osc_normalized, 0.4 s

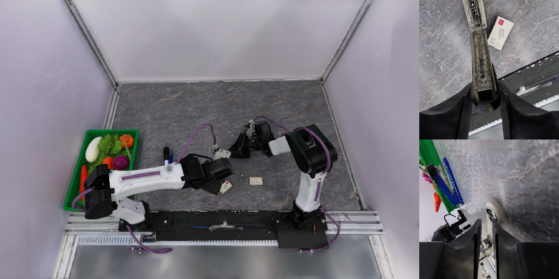R 296 -38 23, 21 83 -52, -15 -49 -86, 13. L 114 29 121, 36 -25 -90, -46 -89 6, 30. Camera -162 16 963, 49 3 -87, 0 -100 -3

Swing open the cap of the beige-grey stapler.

[0.001, -0.006, -0.001, 0.002, -0.002, -0.004, 0.58, -0.085, 0.027, -0.082, 0.017, 0.049, -0.007, 0.42]
